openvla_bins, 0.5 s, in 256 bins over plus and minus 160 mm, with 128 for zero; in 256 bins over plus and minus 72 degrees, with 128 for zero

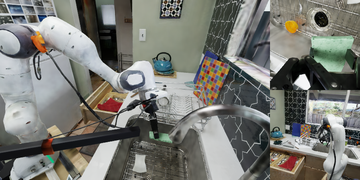R 101 209 598, 20 98 2, 12 -4 99, 61. Camera 796, 0 -87 -49

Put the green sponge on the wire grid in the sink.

159 213 164 150 106 116 60
